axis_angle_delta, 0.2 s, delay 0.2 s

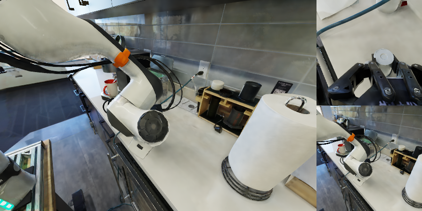R 528 -159 50, 32 56 -76, 89 -45 4, 35. Camera 303 -507 487, 53 65 -54, 78 -62 1

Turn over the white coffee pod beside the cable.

position: 0.2 -4.0 1.2; rotation: -0.94 0.31 0.14 30.0; gripper: 0.0
